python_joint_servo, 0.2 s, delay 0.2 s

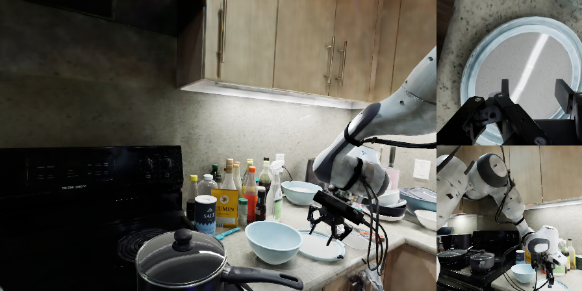R joints 1 29 -15 -115 43 153 21, 639 -142 50, 28 12 -95, 88 36 31, 56. Camera 185 519 432, 88 -47 -10, -47 -88 4
arm.servo_j([0.022, 0.509, -0.260, -2.012, 0.747, 2.669, 0.369])
arm.gripper.move(0.056)

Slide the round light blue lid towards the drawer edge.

arm.servo_j([-0.010, 0.494, -0.215, -2.103, 0.827, 2.742, 0.240])
